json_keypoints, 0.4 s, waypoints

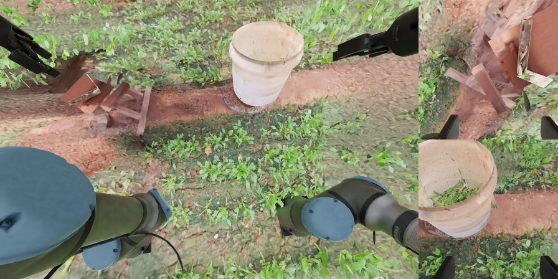R 378 -392 449, 52 0 -85, -1 -100 -1, 88. L 514 423 401, 11 -20 -97, 88 47 0, 84. Camera 70 -10 775, 37 -1 -93, -11 -99 -3
{"right": {"points": [315.5, -391.9, 551.5, 378.7, -338.1, 449.4, 377.6, -445.7, 448.9]}, "left": {"points": [501.7, 446.7, 517.8, 560.3, 447.6, 400.8, 468.4, 398.2, 400.9]}}

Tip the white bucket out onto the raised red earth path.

{"left": {"points": [497.1, 433.4, 543.2, 556.7, 434.4, 426.0, 462.0, 383.4, 426.8]}}
